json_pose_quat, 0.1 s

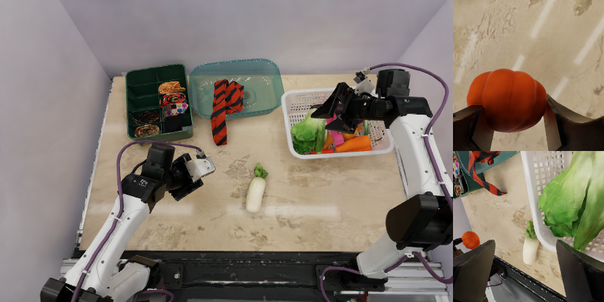R 441 -221 215, 44 56 -70, -14 -73 -67, 76. L 277 194 129, 37 -43 -82, -87 -46 -15, 51. Camera 46 52 921, 38 2 -92, 1 -100 -2
{"right": {"position": [0.441, -0.221, 0.215], "rotation": [0.340, -0.910, 0.145, -0.189], "gripper": 0.076}, "left": {"position": [0.277, 0.194, 0.129], "rotation": [0.086, 0.807, -0.510, 0.284], "gripper": 0.051}}

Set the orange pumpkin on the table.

{"right": {"position": [0.454, -0.258, 0.195], "rotation": [0.256, -0.932, 0.182, -0.182], "gripper": 0.075}, "left": {"position": [0.268, 0.221, 0.109], "rotation": [0.033, 0.824, -0.527, 0.203], "gripper": 0.011}}
